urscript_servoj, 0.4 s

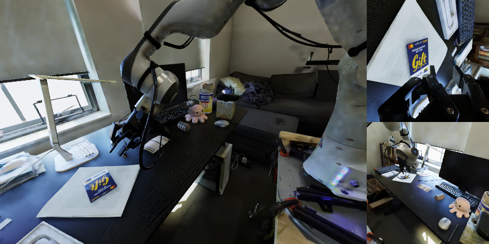R joints 9 37 14 -105 84 153 -37, 650 332 151, 28 70 -66, 18 63 75, 36. Camera 215 531 452, 50 -75 -44, -84 -54 -5
servoj([0.1556, 0.6372, 0.2506, -1.8410, 1.4605, 2.6628, -0.6433])
rq_move(152)

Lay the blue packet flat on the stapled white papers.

servoj([0.1556, 0.6432, 0.2551, -1.8352, 1.4676, 2.6678, -0.6526])
rq_move(154)
